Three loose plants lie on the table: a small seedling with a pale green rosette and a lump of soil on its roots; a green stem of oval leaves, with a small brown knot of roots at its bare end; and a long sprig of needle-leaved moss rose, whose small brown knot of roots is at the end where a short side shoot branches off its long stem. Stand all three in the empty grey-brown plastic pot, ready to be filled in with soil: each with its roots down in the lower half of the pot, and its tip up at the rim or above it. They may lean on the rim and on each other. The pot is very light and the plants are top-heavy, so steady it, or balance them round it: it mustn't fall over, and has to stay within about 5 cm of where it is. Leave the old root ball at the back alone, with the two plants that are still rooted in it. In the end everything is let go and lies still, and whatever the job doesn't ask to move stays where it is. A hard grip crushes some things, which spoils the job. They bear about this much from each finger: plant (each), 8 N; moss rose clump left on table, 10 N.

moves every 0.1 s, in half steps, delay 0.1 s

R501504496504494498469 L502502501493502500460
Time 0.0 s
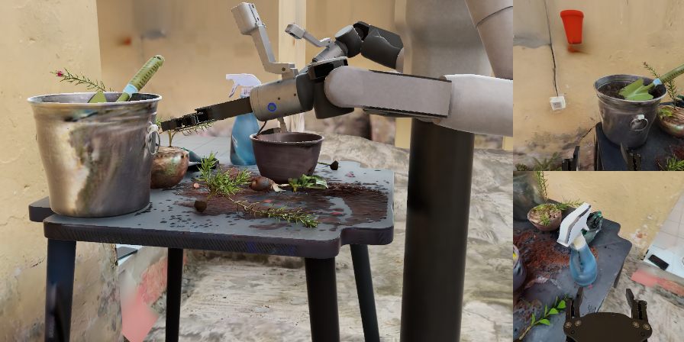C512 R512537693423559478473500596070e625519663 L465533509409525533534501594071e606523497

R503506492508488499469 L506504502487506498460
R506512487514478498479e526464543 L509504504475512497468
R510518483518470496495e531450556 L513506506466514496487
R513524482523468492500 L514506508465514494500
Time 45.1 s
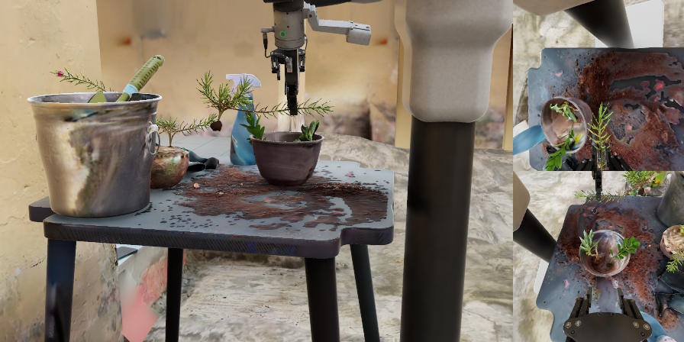C512 R518521647498575434401506510039e597457705 L518532577506590544498544410013e538463471

L513462571519478491500
L510476549513486495500
L511480550512484494500e492522511
L512478563516476492500e488528516
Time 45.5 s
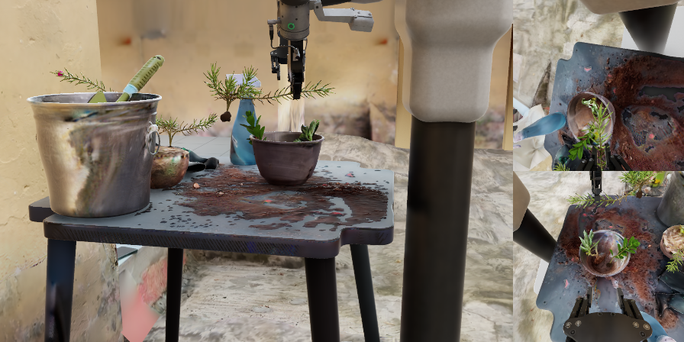C512 R518521647498575434401506510039e597457705 L519527589503584553514553416013e536465474

L516482550515484493500
L514486549513486492500
L512484563517478490500
L514488549512486494500
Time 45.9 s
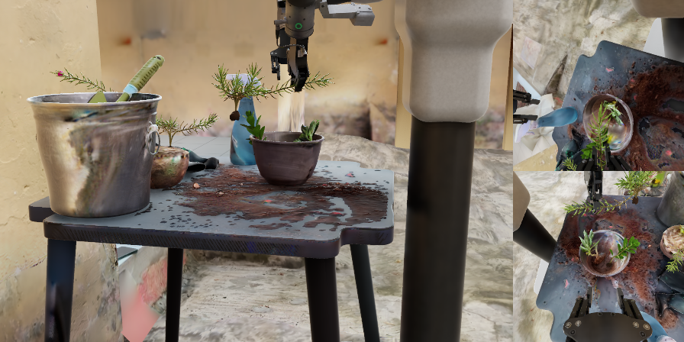C512 R518521647498575434401506510039e597457705 L521523600498578563529561426013e534469477

L515492548512486494500
L512488563517476493500
L515492548513486492500
L520494548513486492500
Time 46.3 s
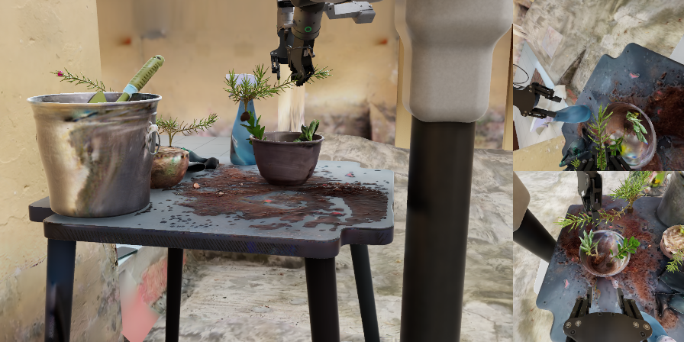C512 R518521647498575434401506510039e597457705 L523521610494572569540565436013e531474483

L509490563517476493500e488552541
L518492547513486492500e494544533
L519492546511488491500
L508492547512482494500
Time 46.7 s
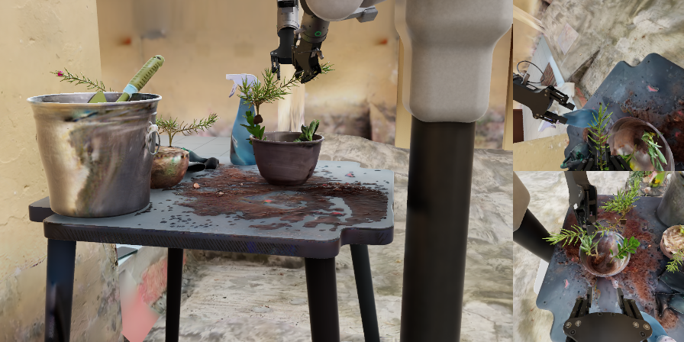C512 R518521647498575434401506510039e597457705 L523520619487566574552568448013e529481489

L516492550515486493500
L511496530508494496500
L507498522505494496500
L503496524507490497500
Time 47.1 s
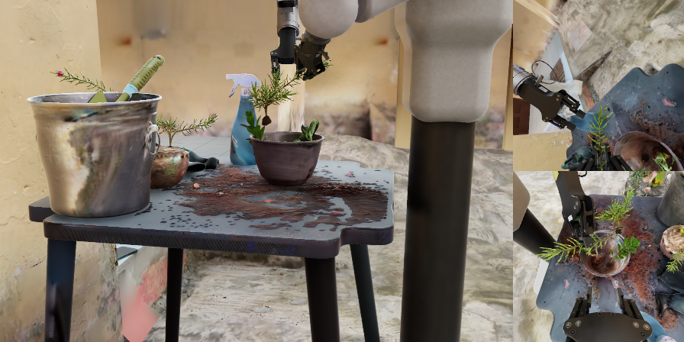C512 R518521647498575434401506510039e597457705 L525519626483562577557569457013e528486494

L506494526508492496500
L507496522505494496500
L503496517504494498500
L503496517504494498500
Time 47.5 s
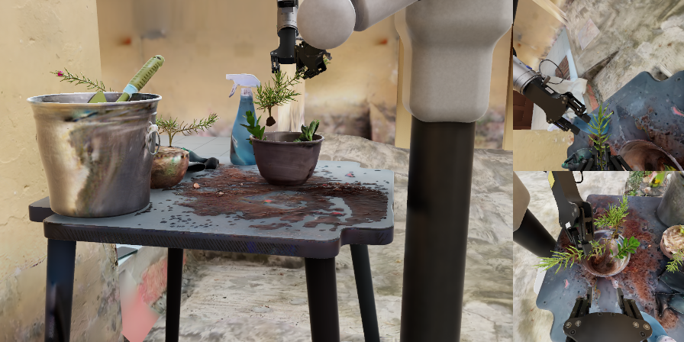C512 R518521647498575434401506510039e597457705 L526518630480559578561570463013e528490499

L503496517504494498500
L503496517506496499500
L504496512504498498500
L501500506
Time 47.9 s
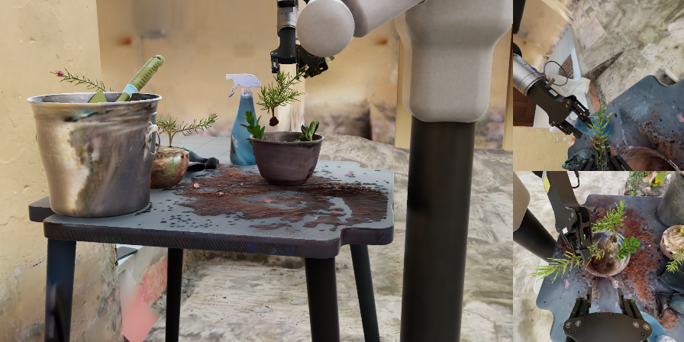C512 R518521647498575434401506510039e597457705 L526518633478557579563570467013e528493501

hold
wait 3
L500520500
L499542502
L500566500500498500500
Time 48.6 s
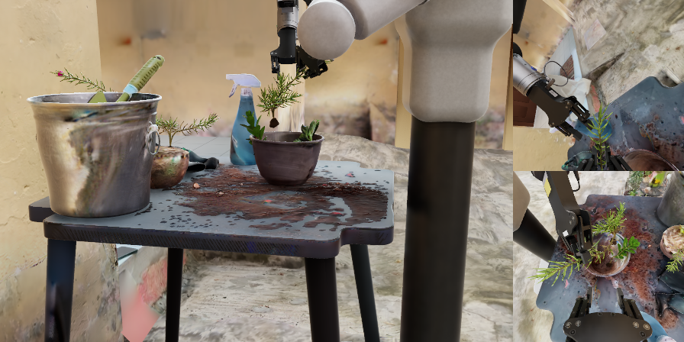C512 R518521647498575434401506510039e597457705 L526520634478557580563570468013e529494501

L500576497
L502566497
L502558497
L501550498
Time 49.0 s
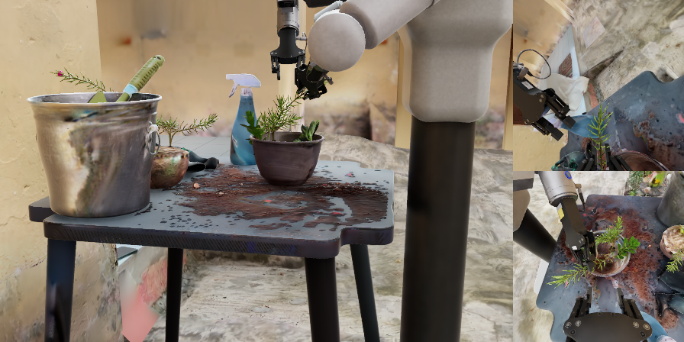C512 R518521647498575434401506510039e597457705 L526532634477556580564570468013e533498500

L502548497
L500530497
L501524498
L500522500
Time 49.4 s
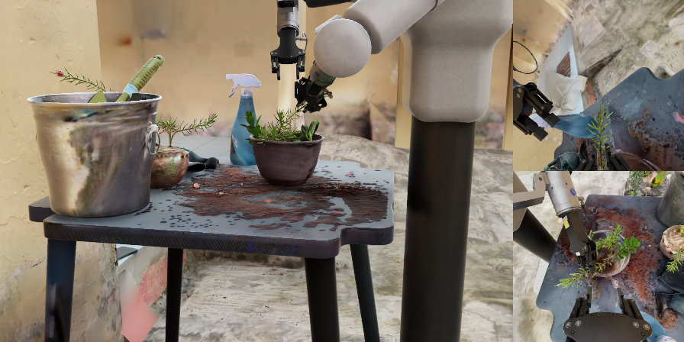C512 R518521647498575434401506510039e597457705 L526539634477556579564570468013e534501500

L501524498
L500520500
L502518501
L502516501
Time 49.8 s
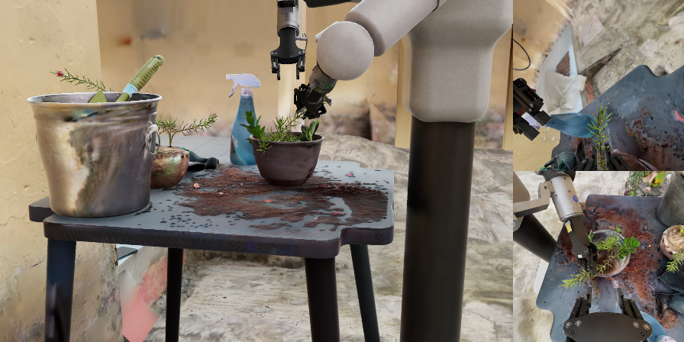C512 R518521647498575434401506510039e597457705 L526544634477557579564570468013e535502500

L503516500
L501516498
L501510498
L500504500
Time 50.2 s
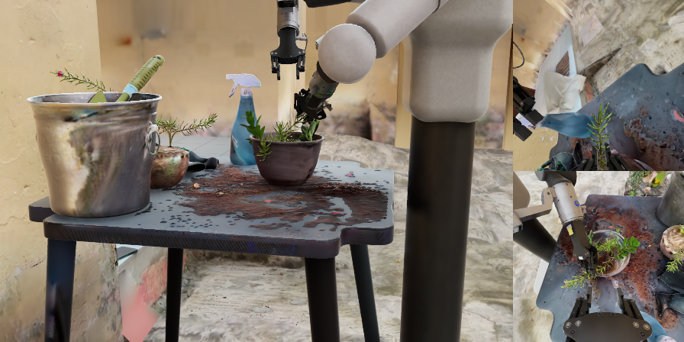C512 R518521647498575434401506510039e597457705 L526546634477557579564570468013e536503500

Le507508500
Le506508499
hold
hold
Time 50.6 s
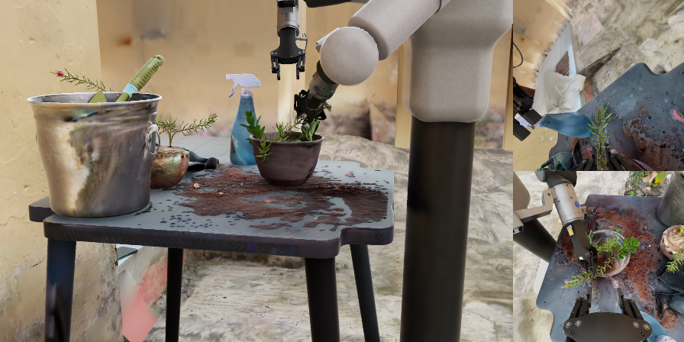C512 R518521647498575434401506510039e597457705 L526546634477557579564570468013e537504500

hold
L500500500500500500514
L500500500500500500514
L500500500500500500510
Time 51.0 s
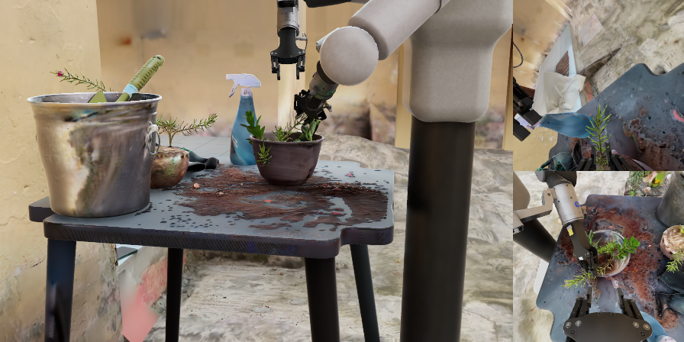C512 R518521647498575434401506510039e597457705 L526546634477557579564570468024e537504500

hold
hold
hold
hold
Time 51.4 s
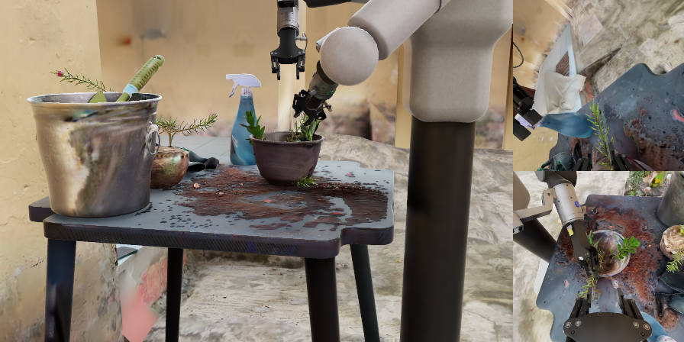C512 R518521647498575434401506510039e597457705 L526546634477557579564570468025e537504500

hold
hold
L503496492
L505490486
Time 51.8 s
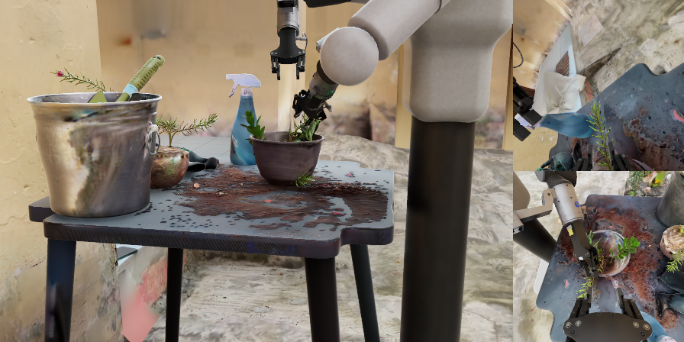C512 R518521647498575434401506510039e597457705 L526546634477557579564570468025e537504500

L506480475
L503470468
L493454461
L485444460
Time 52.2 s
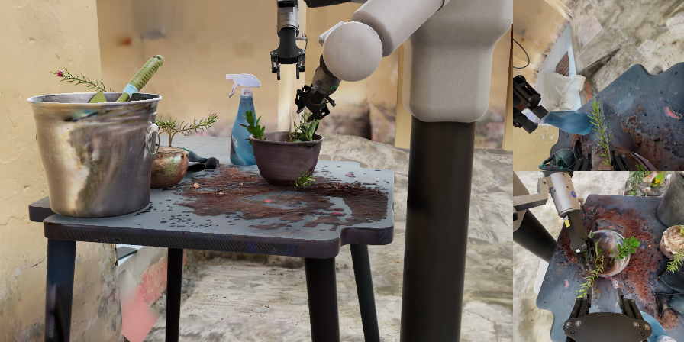C512 R518521647498575434401506510039e597457705 L527541628478557579564569468025e537500494

L479436461
L478434462
L478432462
L476432461
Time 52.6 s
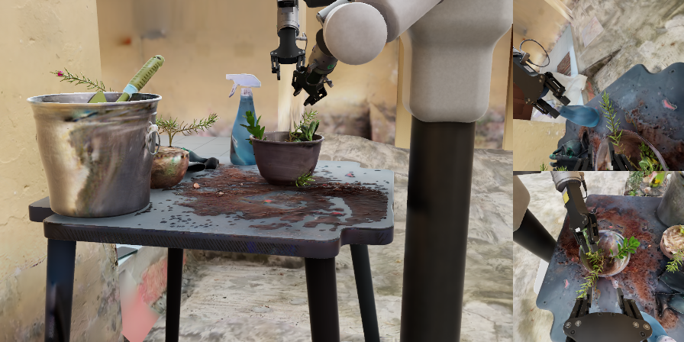C512 R518521647498575434401506510039e597457705 L524530621478557579564569468025e537495487

L486458475
L491482491
hold
hold
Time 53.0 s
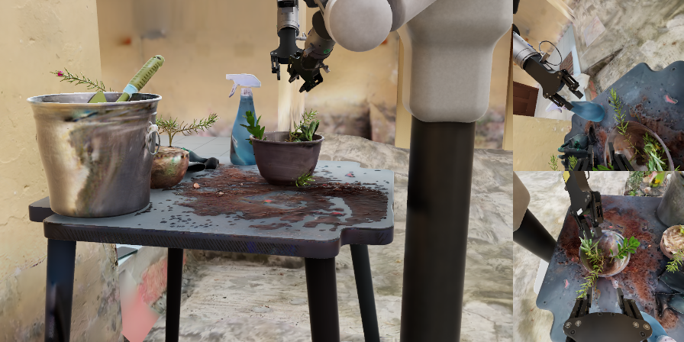C512 R518521647498575434401506510039e597457705 L522524617477557579564570468025e538491483

hold
hold
hold
hold
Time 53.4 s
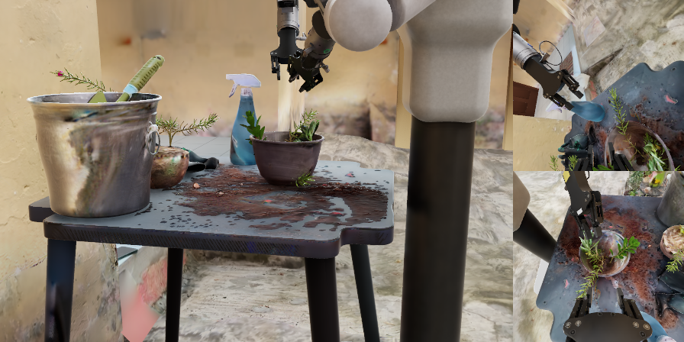C512 R518521647498575434401506510039e597457705 L522524617477557579564570468025e538491483

hold
hold
hold
hold
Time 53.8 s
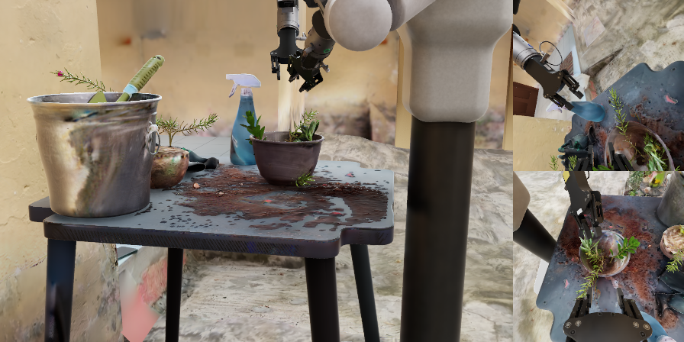C512 R518521647498575434401506510039e597457705 L522523617477557579564570468025e538491483

hold
hold
hold
hold
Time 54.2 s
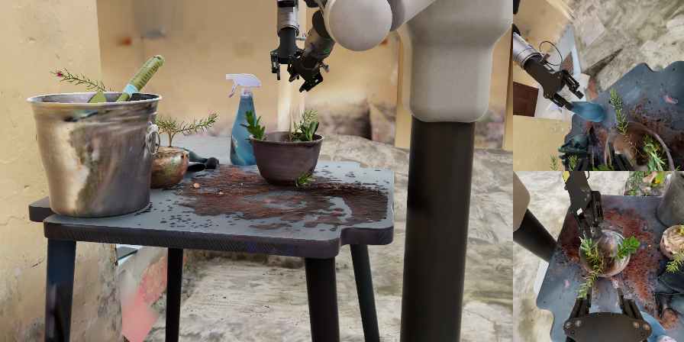C512 R518521647498575434401506510039e597457705 L522523617477557579564570468025e538491483

done
